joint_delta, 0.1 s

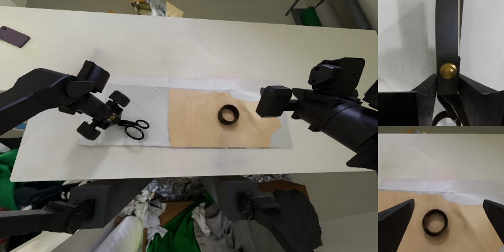R joints 1 69 73 -45 -1 0, 347 -302 273, 75 3 -66, 3 -100 -2, 86. L joints -15 110 80 -62 1 -71, 330 217 47, -4 0 -100, 82 -57 -4, 19. Camera 193 -45 539, 23 -7 -97, -2 -100 7

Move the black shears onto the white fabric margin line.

L515502506499496591481
